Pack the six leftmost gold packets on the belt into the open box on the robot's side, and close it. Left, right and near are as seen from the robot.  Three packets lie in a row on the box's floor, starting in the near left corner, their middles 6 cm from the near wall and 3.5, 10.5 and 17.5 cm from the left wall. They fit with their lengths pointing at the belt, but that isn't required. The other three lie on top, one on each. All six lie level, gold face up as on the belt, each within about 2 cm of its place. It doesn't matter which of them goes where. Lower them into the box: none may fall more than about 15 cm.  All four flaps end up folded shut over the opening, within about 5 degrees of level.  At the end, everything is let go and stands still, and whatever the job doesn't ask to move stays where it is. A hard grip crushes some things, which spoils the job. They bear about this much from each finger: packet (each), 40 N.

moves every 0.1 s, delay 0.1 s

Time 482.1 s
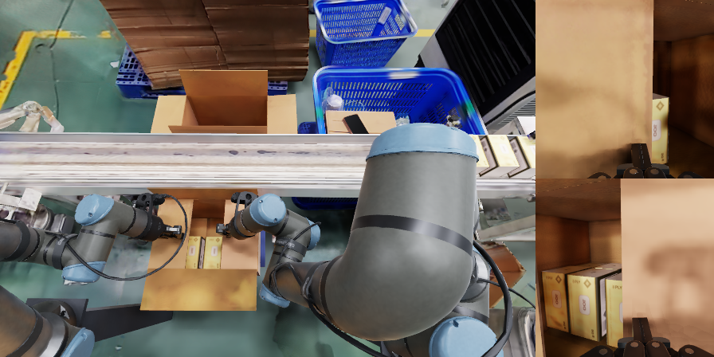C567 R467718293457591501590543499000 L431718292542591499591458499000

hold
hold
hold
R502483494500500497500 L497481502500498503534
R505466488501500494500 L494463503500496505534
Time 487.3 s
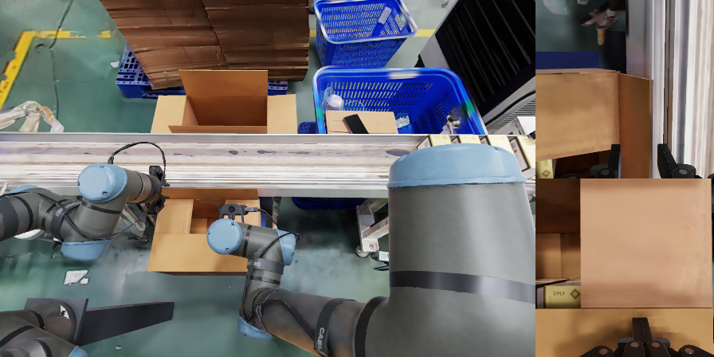C567 R476718289500598517600500499000 L422690322500595531502469595034

L500503500
L500503500
L500502500
L500502500
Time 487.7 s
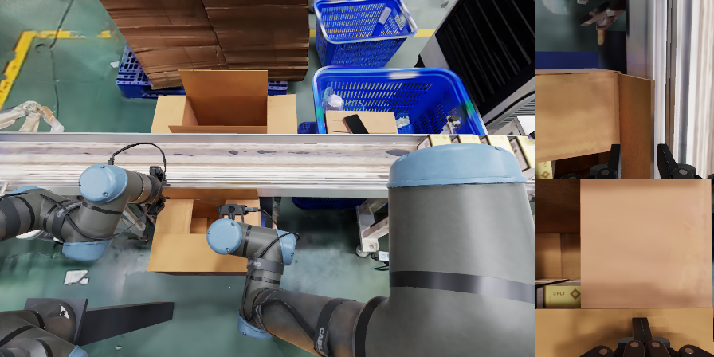C567 R476718289500598517600500499000 L422691322500595531502469595034

L500502500
L500503500
L500503500
L500503500
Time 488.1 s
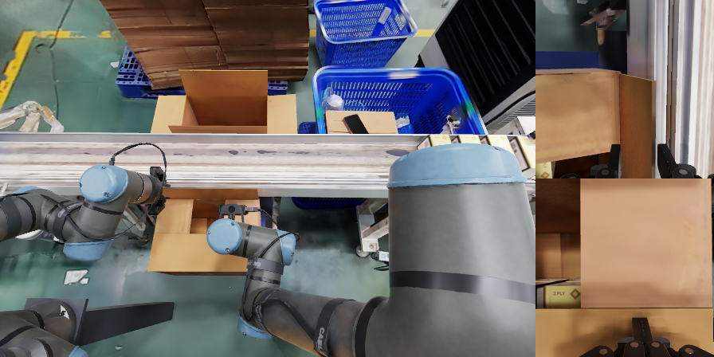C567 R476718289500598517600500499000 L422692322500595531502469595034

L500503500
hold
hold
hold
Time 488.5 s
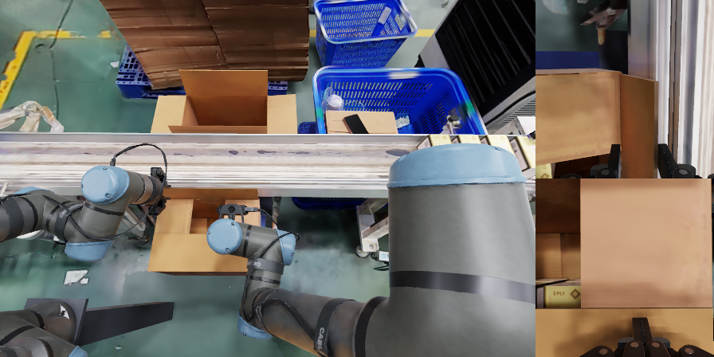C567 R476718289500598517600500499000 L422693322500595531502469595034

hold
R502484497499501500540 L500505491499500500500
R504468495497501500540 L501510483498500500500
R512448493495501500540 L501516468494500500500
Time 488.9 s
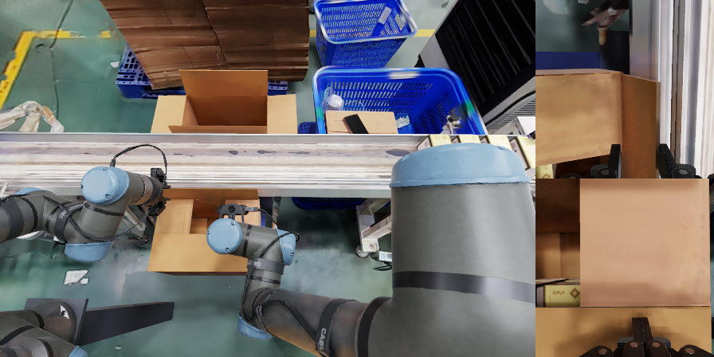C567 R476717289500599517600500499001 L422693322500595531502469595034

R519441494494500500540 L501518460491500500500
R533438494494500501540 L501525455485500500500
R542443495494500501540 L501529457482500500500
R552449496494500500538 L501535465480500500500
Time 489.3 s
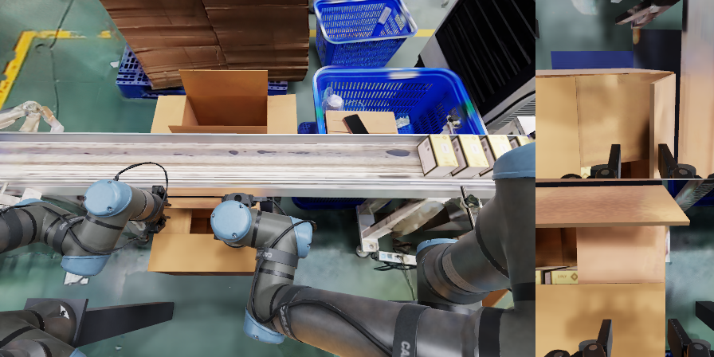C567 R485694286500600509600500499056 L422701307500598517502483598034

R554453497494500500526 L500538472481500500500
R552459498495500500514 L500533484486500500500
R546464498496500500500 L500527490490500500500
R533475499497500500500 L500515497495500500500
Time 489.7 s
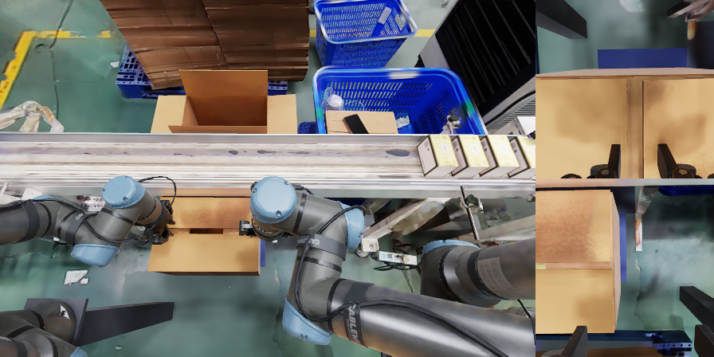C567 R503678285500600502600501498088 L422714297500600496502504600034

R524482499 L501510499
R512492499 L501503501
R506496499
hold
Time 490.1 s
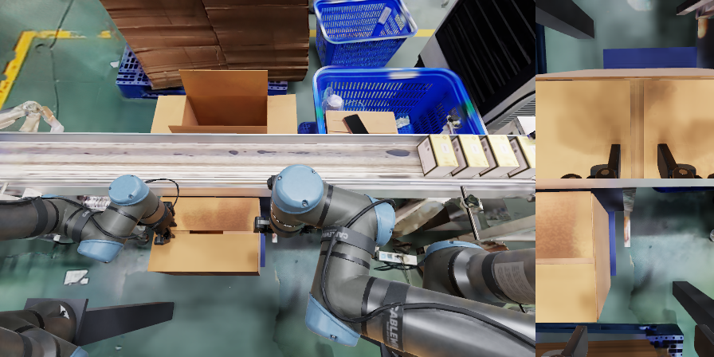C567 R511672285499600500600501498088 L422717297500600492502508600034

hold
hold
L500484500501500500540
L500468500502500500540
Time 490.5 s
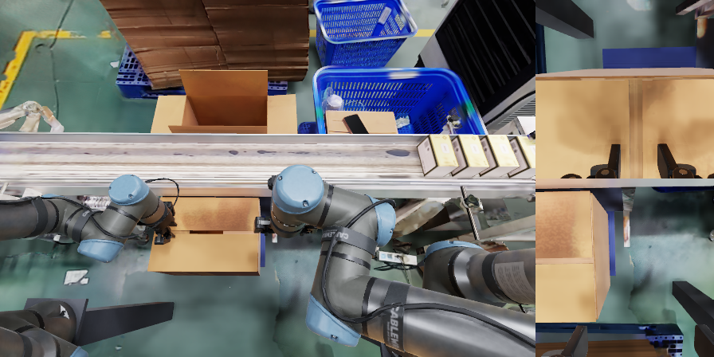C567 R511672284499600500600501498088 L422717297500600492502508600035

L495447499503500499540
L491439497503500500539
L481434493503500500526
L475436490504500500514
